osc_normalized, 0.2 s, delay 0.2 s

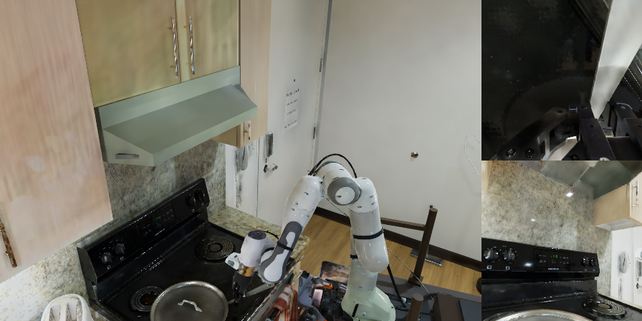R 494 200 113, 22 15 -96, -56 83 0, 18. Camera 81 1318 1340, 30 -85 -43, -94 -33 0

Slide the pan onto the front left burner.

[-0.003, 0.000, 0.000, 0.000, 0.000, 0.000, 1.00]
